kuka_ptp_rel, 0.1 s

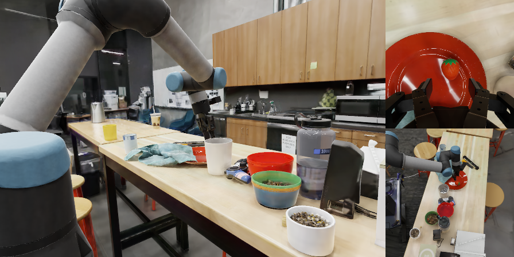R joints -174 -52 78 -119 -104 37, 712 156 99, 7 -23 -97, -52 -84 16, 56. Camera -105 -403 291, 77 61 -15, 62 -79 -5

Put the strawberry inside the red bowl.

PTP_REL {A1 -0.24, A2 0.40, A3 0.20, A4 -0.57, A5 0.28, A6 -0.29}
